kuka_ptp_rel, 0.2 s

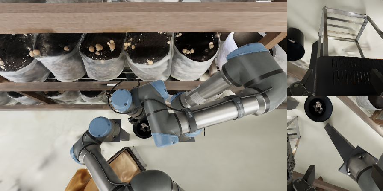R joints 15 -66 -117 -103 93 67, 51 2 1207, 2 -29 -96, 59 -77 24, 88. L joints 142 -146 -77 -76 86 1, -488 -119 815, 24 42 -88, -79 61 8, 87. Camera -103 13 1931, 35 0 -94, -1 -100 0

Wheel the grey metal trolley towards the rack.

L: PTP_REL {A1 -4.04, A2 4.39, A3 -1.74, A4 -2.82, A5 0.75, A6 0.06}
L: GRIP(87.6)
